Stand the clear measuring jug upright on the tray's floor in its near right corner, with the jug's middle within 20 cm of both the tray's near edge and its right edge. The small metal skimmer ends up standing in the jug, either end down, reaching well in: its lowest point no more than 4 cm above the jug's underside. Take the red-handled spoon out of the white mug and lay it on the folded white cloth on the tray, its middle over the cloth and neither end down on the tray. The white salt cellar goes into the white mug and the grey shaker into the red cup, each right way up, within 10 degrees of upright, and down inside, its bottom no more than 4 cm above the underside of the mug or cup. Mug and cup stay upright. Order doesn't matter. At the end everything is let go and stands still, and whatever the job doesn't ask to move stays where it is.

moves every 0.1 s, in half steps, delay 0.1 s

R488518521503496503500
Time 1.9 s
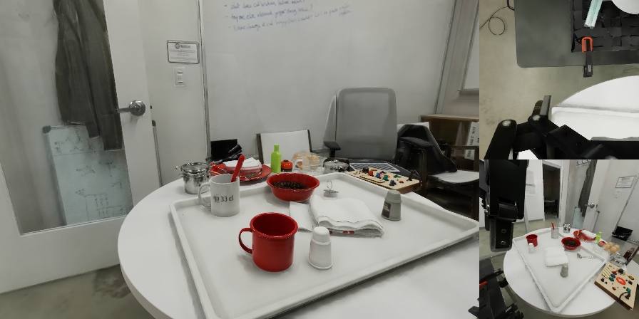C515 R627505348517596476410505456085e634408250

R474538539506492505500
R463556557506490506492
R457566565507488508492
R454570569505486511495
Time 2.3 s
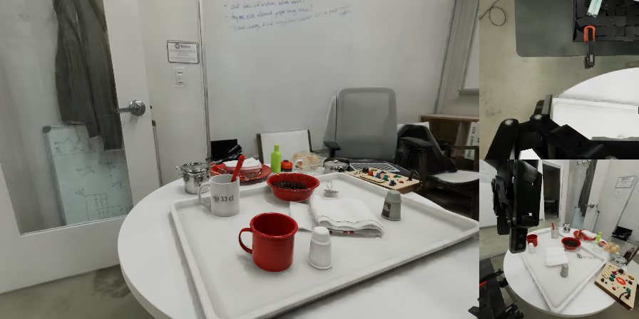C515 R624510353517597480412506454079e634407254

R464554553503490510500
R464552553503490510495
R462550560505490511495
R457554570506488513495
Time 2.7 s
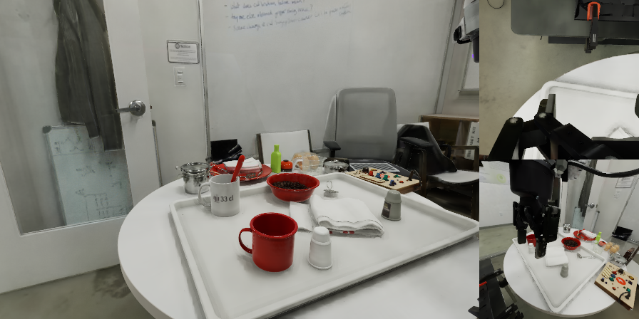C515 R619519361515597484414505449074e631404265

R465542557504492511500
R464546561503492510496
R462548566505490511500
R456554574508488512500
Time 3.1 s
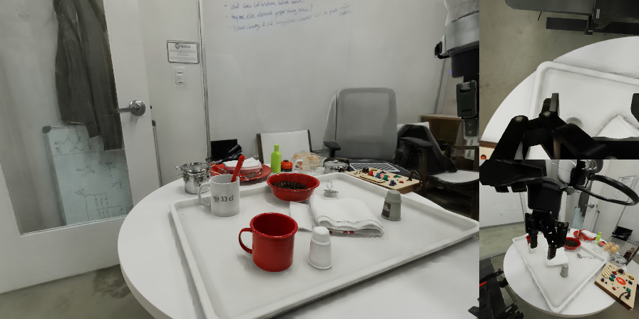C515 R614526368512598488417503445069e629402274

R466544559505490509500
R466548561505490509495
R464550568505490509495
R458556576507488510500
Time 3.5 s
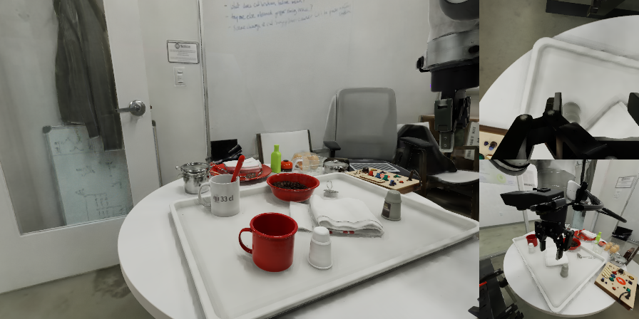C515 R609533376509599492420502440064e625402284

R467546563505492509500
R467550563504492507495
R469548562504492507495
R469544562507490508500
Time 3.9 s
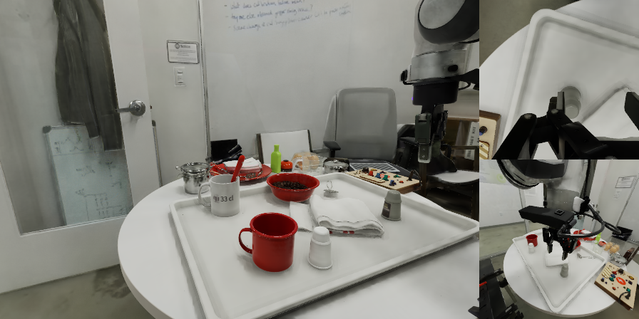C515 R604540383506600495422501437059e620404295

R472540559506490506500
R477534549504492507500
R479528542504494505500
R480522538504496505500
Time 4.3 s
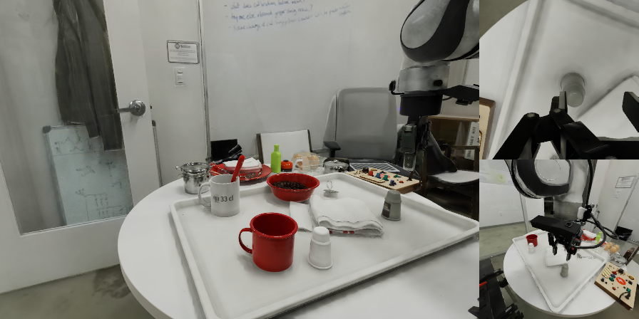C515 R601546389503600497425500434057e616406303

R481516533504496505500
R482514529504496505500
R481512527504496505500
R483512526503496503500
